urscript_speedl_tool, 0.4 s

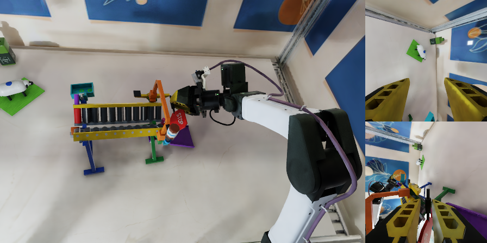R 44 569 430, -93 34 11, 35 93 13, 19. L -421 475 344, -27 64 72, 0 -75 67, 61. Camera 699, 10 84 54, 99 -12 0

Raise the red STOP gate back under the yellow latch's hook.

speedl(in_tool([-0.001, -0.021, 0.015, -0.01, 0.04, 0.04]), a=5) # right
rq_move(208) # right
speedl(in_tool([0.000, 0.000, 0.000, 0.00, 0.00, 0.00]), a=5) # left
rq_move(85) # left
